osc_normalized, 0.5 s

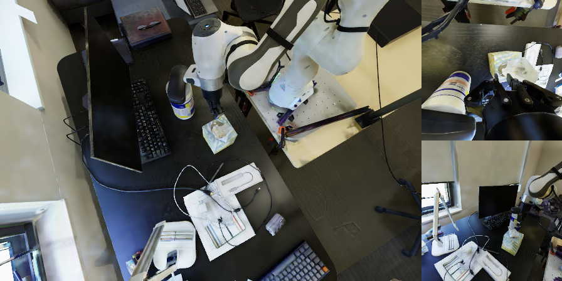R 383 -29 196, 2 22 -97, 7 97 22, 30. Camera 562 235 873, -16 -24 -96, -87 49 2

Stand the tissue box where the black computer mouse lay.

[-0.008, 0.003, -0.081, 0.008, -0.009, 0.144, 0.32]
